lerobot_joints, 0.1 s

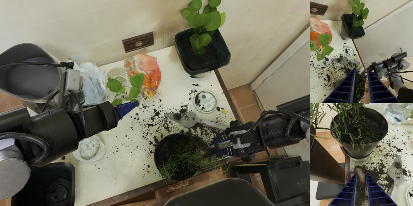R joints 6 -57 -27 -138 -112 87 -138, 214 -169 123, 7 79 -61, 100 -9 0, 22. L joints 62 124 94 -120 147 37 66, 359 33 336, 30 -82 -48, -37 -57 74, 27. Camera 179 33 840, 31 -10 -95, -31 -95 0
{"right_j1.pos": 5.6, "right_j2.pos": -56.6, "right_j3.pos": -27.5, "right_j4.pos": -137.6, "right_j5.pos": -112.1, "right_j6.pos": 87.4, "right_j7.pos": -137.8, "right_grip.pos": 21, "left_j1.pos": 61.6, "left_j2.pos": 123.8, "left_j3.pos": 93.8, "left_j4.pos": -119.6, "left_j5.pos": 147.4, "left_j6.pos": 37.3, "left_j7.pos": 65.9, "left_grip.pos": 26}

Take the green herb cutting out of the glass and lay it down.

{"right_j1.pos": 5.6, "right_j2.pos": -56.6, "right_j3.pos": -27.5, "right_j4.pos": -137.6, "right_j5.pos": -112.1, "right_j6.pos": 87.4, "right_j7.pos": -137.8, "right_grip.pos": 21, "left_j1.pos": 57.2, "left_j2.pos": 120.6, "left_j3.pos": 92.0, "left_j4.pos": -123.1, "left_j5.pos": 141.2, "left_j6.pos": 33.8, "left_j7.pos": 51.2, "left_grip.pos": 26}
